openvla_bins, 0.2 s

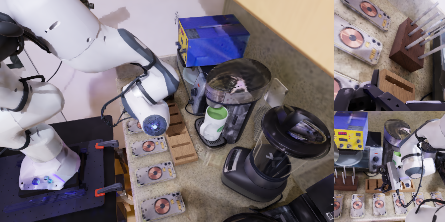R -39 -49 896, -3 -27 96, 73 -67 -17, 84. Camera 749, 0 -66 -75

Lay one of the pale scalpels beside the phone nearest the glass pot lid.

126 118 137 157 123 171 255
